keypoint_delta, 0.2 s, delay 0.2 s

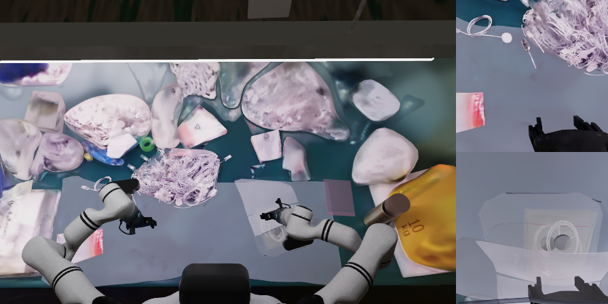R 166 1217 338, -11 94 33, -95 -1 -30, 64. L -303 1157 272, 0 100 0, 99 0 14, 63. Camera 1283, 0 90 44, 100 0 0

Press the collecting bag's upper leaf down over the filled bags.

R508500482507499501499500498 L500500500505500500496500499
